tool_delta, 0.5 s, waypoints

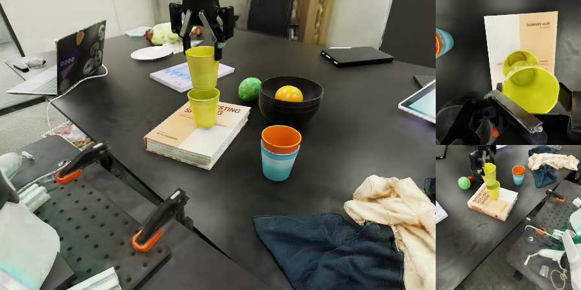R -39 184 589, -1 100 0, -86 -1 51, 78. Camera 401, -1 59 81, 100 2 0

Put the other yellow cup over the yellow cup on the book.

R504498528501500501460
